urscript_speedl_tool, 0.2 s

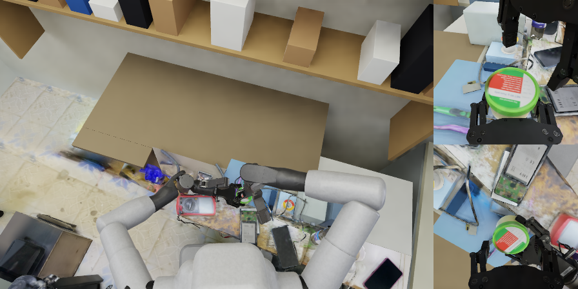R 125 1092 286, 0 100 0, -92 0 -40, 71. L 114 1165 305, 94 31 -13, -13 0 -99, 64. Camera 1245, 0 90 43, 100 0 0

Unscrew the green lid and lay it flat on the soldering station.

speedl(in_tool([0.004, 0.000, 0.088, 0.00, -0.01, -0.01]), a=5) # right
rq_move(0) # right
speedl(in_tool([0.000, 0.000, 0.000, 0.00, 0.00, 0.00]), a=5) # left
rq_move(177) # left
